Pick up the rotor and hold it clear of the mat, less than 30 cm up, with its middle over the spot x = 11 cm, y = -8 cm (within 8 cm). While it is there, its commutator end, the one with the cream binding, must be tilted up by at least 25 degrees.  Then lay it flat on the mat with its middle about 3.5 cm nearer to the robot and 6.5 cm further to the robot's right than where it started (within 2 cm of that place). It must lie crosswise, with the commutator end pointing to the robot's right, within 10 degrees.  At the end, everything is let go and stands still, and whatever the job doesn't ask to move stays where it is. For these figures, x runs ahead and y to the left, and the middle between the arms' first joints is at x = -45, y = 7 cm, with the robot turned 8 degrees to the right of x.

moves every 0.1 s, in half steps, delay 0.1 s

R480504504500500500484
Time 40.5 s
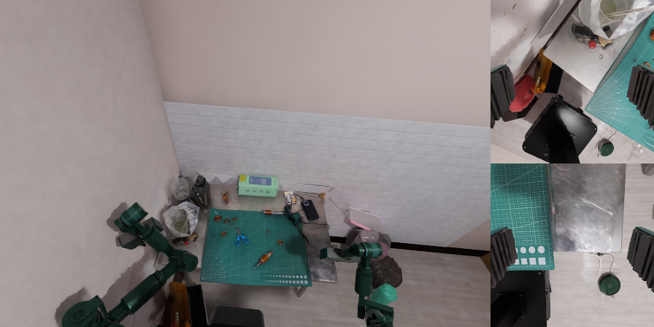C545 R617792368497596527599505491080e633771305 L399757373505595530582479553080e437739344

R460506507500502500484
R427512516498506502491
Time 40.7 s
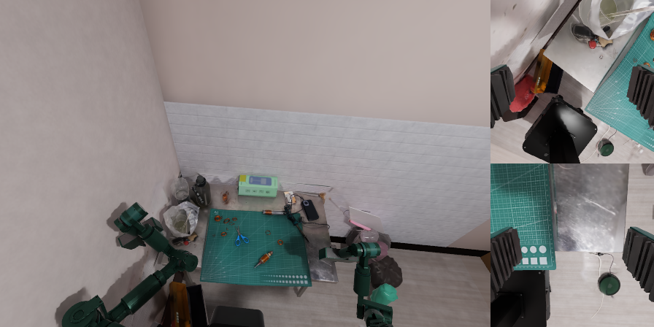C545 R615793368497596526600505492070e631772305 L399757373505595530582479553080e437739344

R401516520496512502500
R386520524494520502500
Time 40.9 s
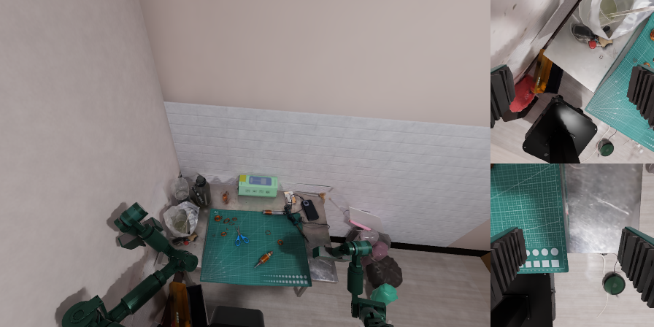C545 R606795370498597526599505489065e625772307 L399757373505595530582479553080e437739344

R380524524492526503500
R378524524490528503500
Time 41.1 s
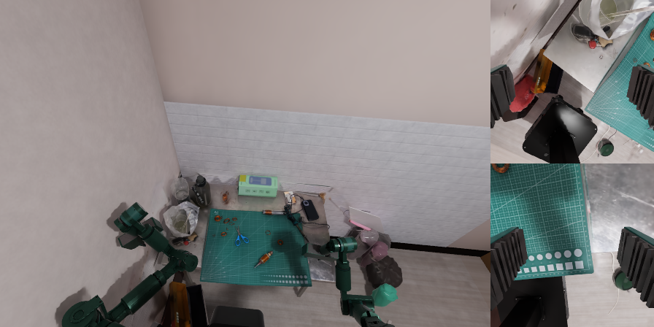C545 R594798372499597523598506480065e614772310 L399757373505595530582479553080e437739344

R376524524490528503500
R378526524490532505500
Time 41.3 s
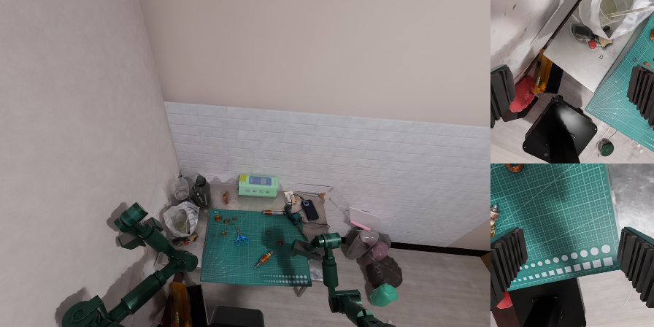C545 R582801374501598519595506469065e603771312 L399757373505595530582479553080e437739344

R378530524488536505500
R380534524486538505500
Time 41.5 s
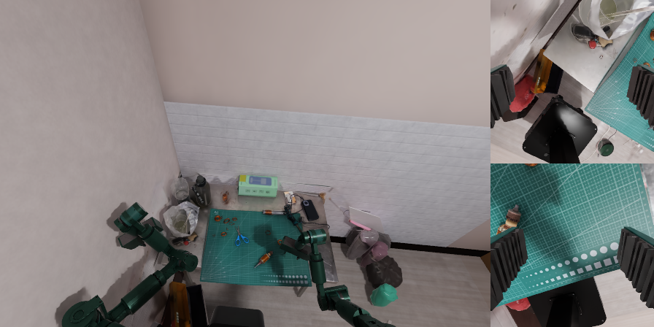C545 R569804377501599515590506456065e591768313 L399757373505595530582479553080e437739344

R379534522484542505500
R389538519484544505500
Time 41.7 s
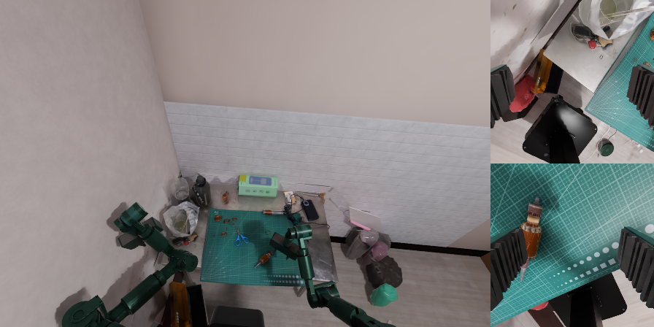C545 R556809379501600509582504443065e580763315 L399757373505595530582479553080e437739344

R397542519484544505500e441430537
R431534514490528503500e475450532
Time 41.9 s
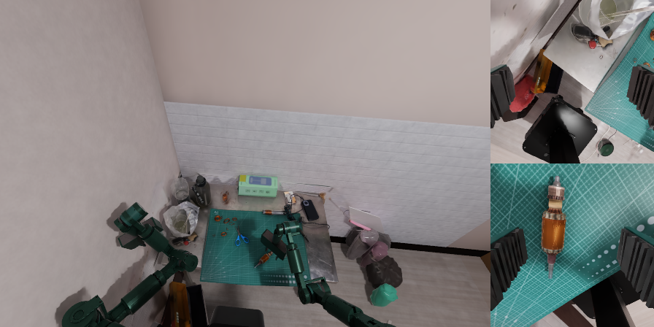C545 R544814381501600503571501430065e571757318 L399757373505595530582479553080e437739344

R461520511498508500500
R483510507
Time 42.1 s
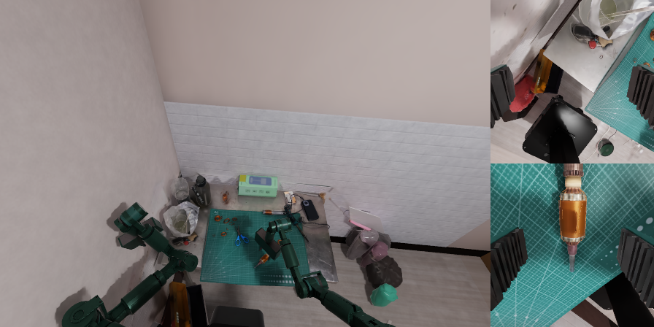C545 R538817382500600500566500425065e568752321 L399757373505595530582479553080e437739344

R496500504
hold
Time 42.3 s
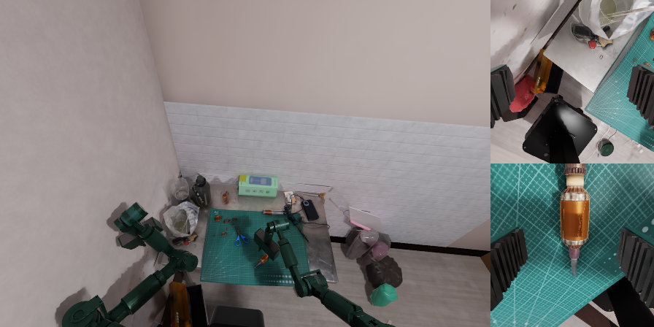C545 R538819383501600500566499424065e568751321 L399757373505595530582479553080e437739344

hold
hold
R502508502
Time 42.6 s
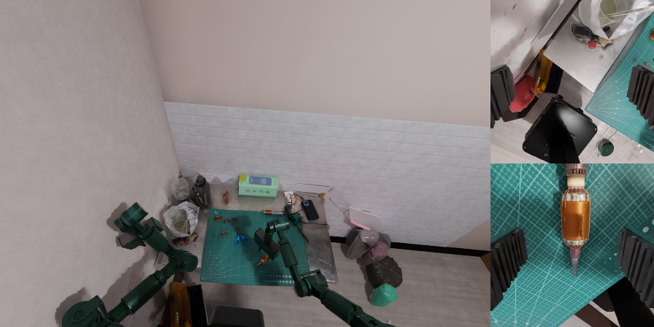C545 R538818383501600500565499424065e568751321 L399757373505595530582479553080e437739344

R506520500
R508542499
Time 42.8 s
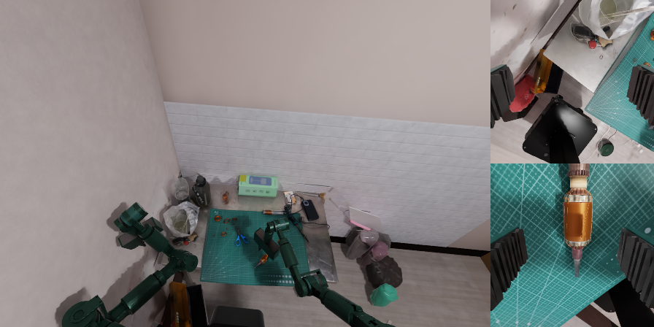C545 R537819383500600500565500424065e568751321 L399757373505595530582479553080e437739344

R508560499
R506558500e522510504
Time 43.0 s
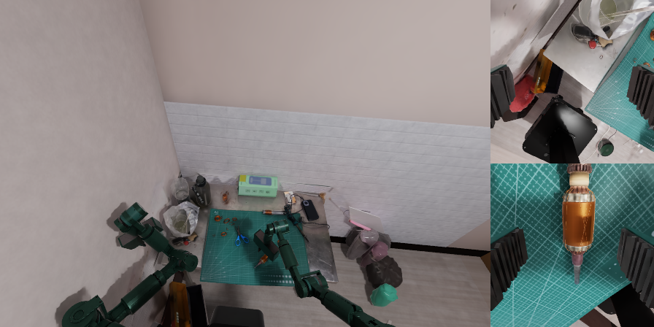C545 R538824383500600500566500424065e569752321 L399757373505595530582479553080e437739344

R504550500e523506508
R504536502
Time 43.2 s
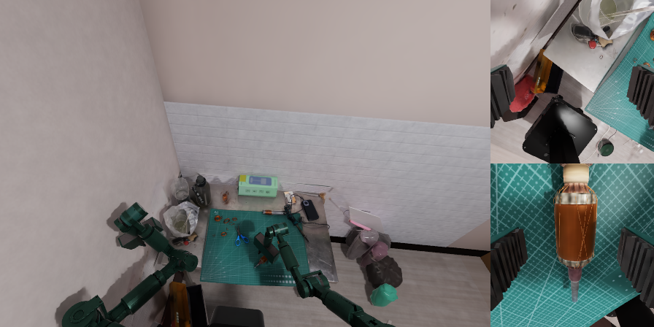C545 R538831382500600500565500424065e570753321 L399757373505595530582479553080e437739344

R502524500
R500510500
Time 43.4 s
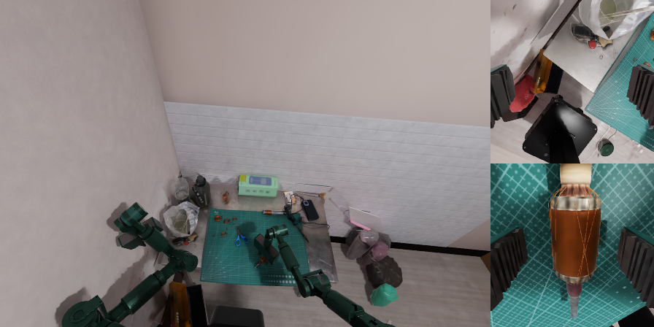C545 R538834382500600500566500424065e571753322 L399757373505595530582479553080e437739344

hold
hold
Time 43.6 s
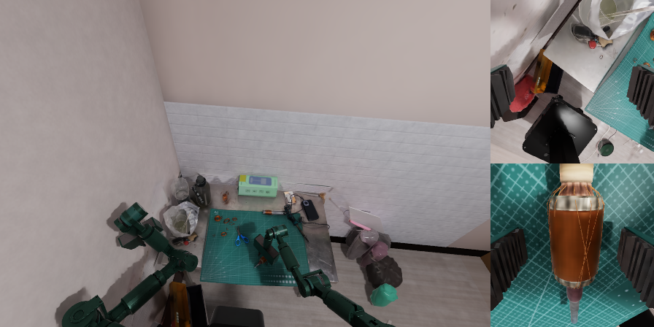C545 R538835382500600500566500425065e571753322 L399757373505595530582479553080e437739344

hold
R500500500500500502460
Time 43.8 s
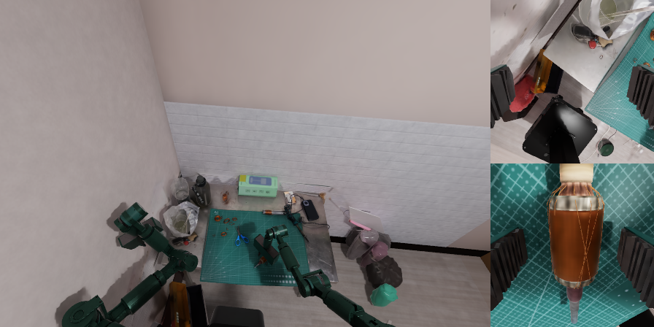C545 R538835382500600500566500425065e571753322 L399757373505595530582479553080e437739344

R500500500500500500460
R500500500500500500460
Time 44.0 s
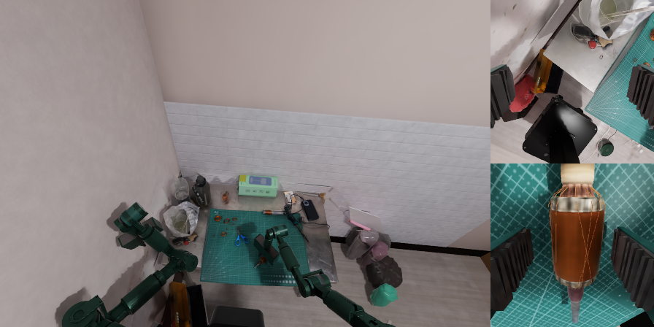C545 R538835383500600500565500424050e572753322 L399757373505595530582479553080e437739344

R500500500500498500460
R500500500500500500467
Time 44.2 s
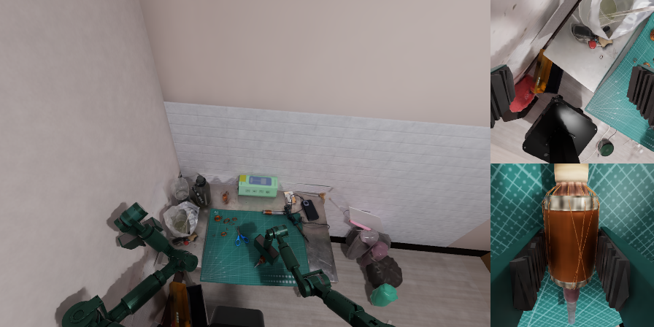C545 R538835382500600500565500424033e572753322 L399757373505595530582479553080e437739344

R500500500500500500468
R500500502500500500469
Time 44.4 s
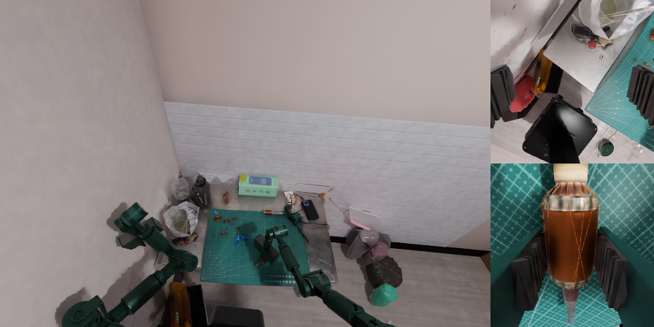C545 R538835382500600500565500424032e572753322 L399757373505595530582479553080e437739344

R500500500500500500469
R500482500
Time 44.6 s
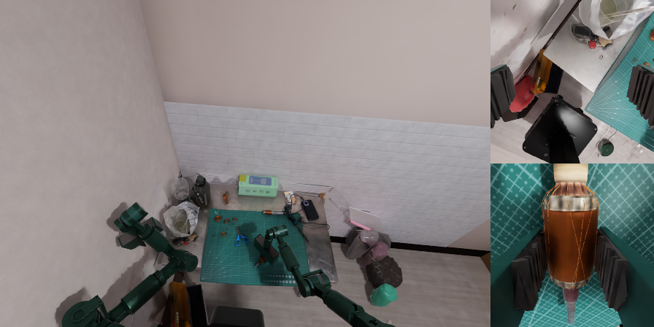C545 R538835382500600500565500424032e572753322 L399757373505595530582479553080e437739344

R500466502
R497438512513500491490
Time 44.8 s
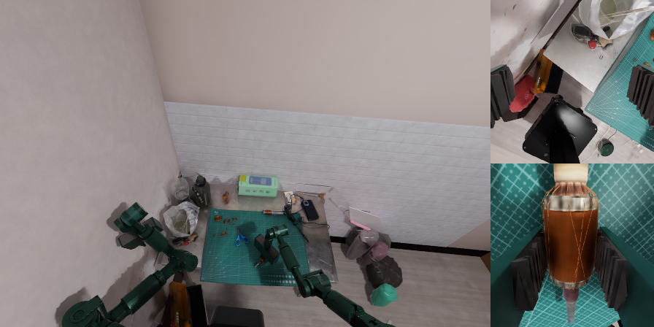C545 R539833382500600499565499424032e572753321 L399757373505595530582479553080e437739344

R494418519525498482490
R490428525538496471490
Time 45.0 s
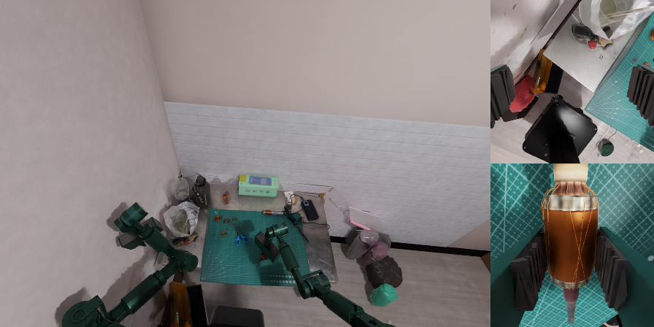C545 R539825384505600506565501424032e571754320 L399757373505595530582479553080e437739344

R489444531547494464490e486508481
R485454537549490464490e491502487
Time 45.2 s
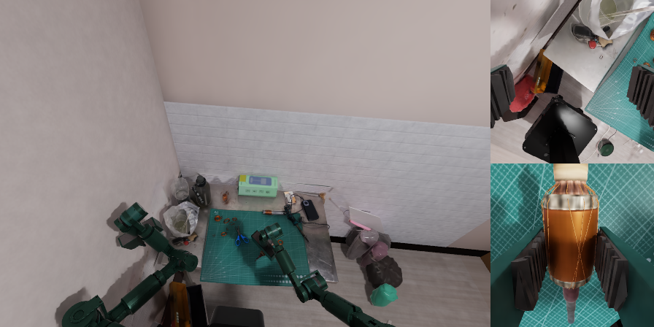C545 R538818387516596521567505426032e568755318 L399757373505595530582479553080e437739344

R484460546551488464490
R471466567539484485490
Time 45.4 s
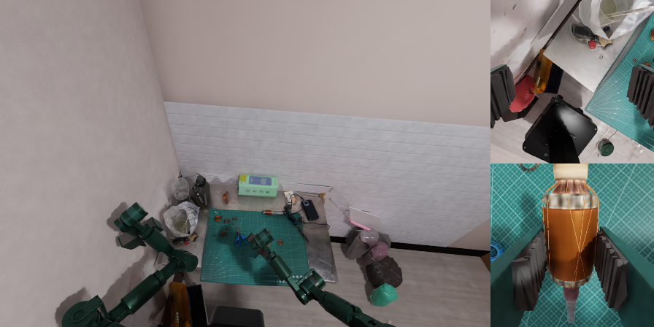C545 R537814391528588539570509429032e567755316 L399757373505595530582479553080e437739344

R459472586527478506490
R472482571515488509490
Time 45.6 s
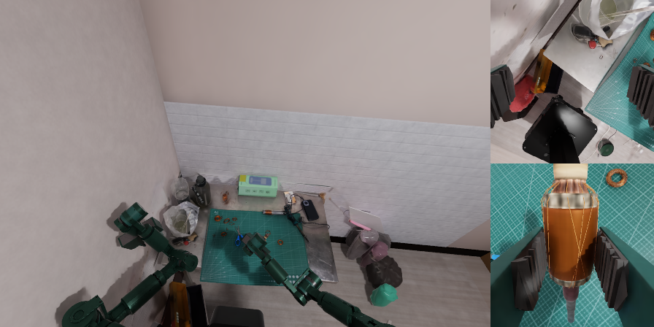C545 R531811398526581552575516436032e566754316 L399757373505595530582479553080e437739344

R484494546504496504490e500466530
R492496523e502474522
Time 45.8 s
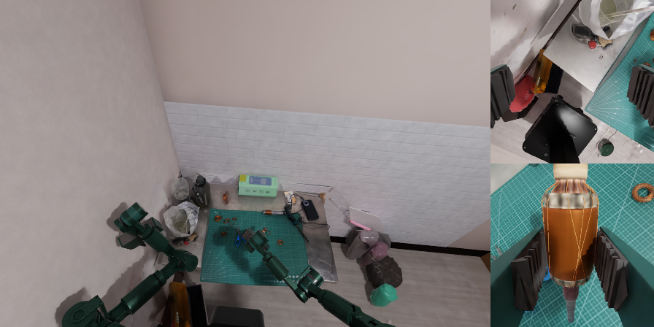C545 R530810405523580556577520439032e566752318 L399757373505595530582479553080e437739344

R497494508
hold
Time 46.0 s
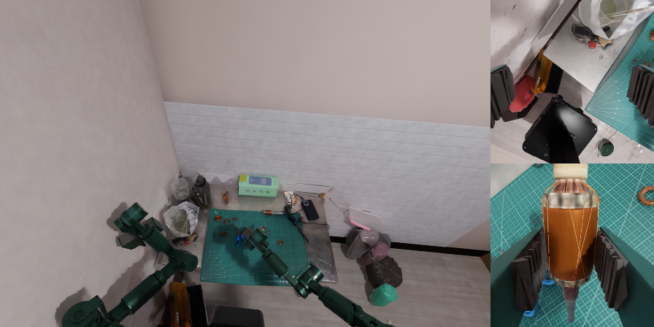C545 R530810407523580556577520440032e566749320 L399757373505595530582479553080e437739344

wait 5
R511500487
R522500474500504500490
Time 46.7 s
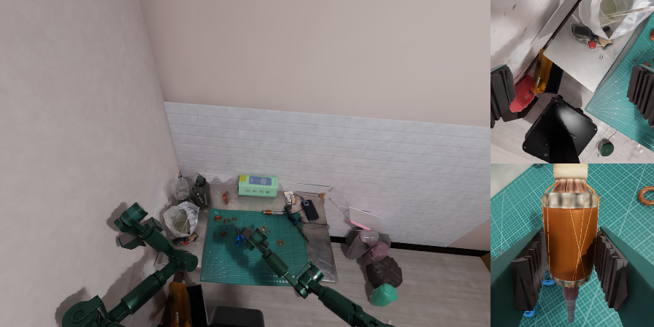C545 R530809406522580556577521440032e567750320 L399757373505595530582479553080e437739344

R542504448492522501490
R558508427484536503490
